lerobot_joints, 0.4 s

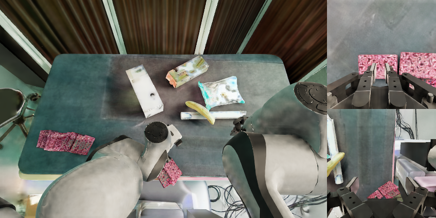R joints -1 -40 0 -154 1 112 44, 323 -254 300, -3 2 -100, -100 1 3, 85. L joints -53 14 15 -148 -13 162 -18, 360 -9 43, 1 -2 -100, -80 -60 1, 17. Camera 206 -25 866, 41 0 -91, 0 -100 -1
{"right_j1.pos": -0.6, "right_j2.pos": -40.2, "right_j3.pos": -0.5, "right_j4.pos": -154.3, "right_j5.pos": 0.8, "right_j6.pos": 112.3, "right_j7.pos": 43.9, "right_grip.pos": 100, "left_j1.pos": -52.8, "left_j2.pos": 13.7, "left_j3.pos": 14.9, "left_j4.pos": -148.3, "left_j5.pos": -13.3, "left_j6.pos": 162.0, "left_j7.pos": -17.6, "left_grip.pos": 20}

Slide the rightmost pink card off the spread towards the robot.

{"right_j1.pos": -0.6, "right_j2.pos": -40.2, "right_j3.pos": -0.5, "right_j4.pos": -154.3, "right_j5.pos": 0.8, "right_j6.pos": 112.3, "right_j7.pos": 43.9, "right_grip.pos": 100, "left_j1.pos": -52.8, "left_j2.pos": 15.8, "left_j3.pos": 15.5, "left_j4.pos": -146.1, "left_j5.pos": -13.3, "left_j6.pos": 160.7, "left_j7.pos": -17.5, "left_grip.pos": 21}
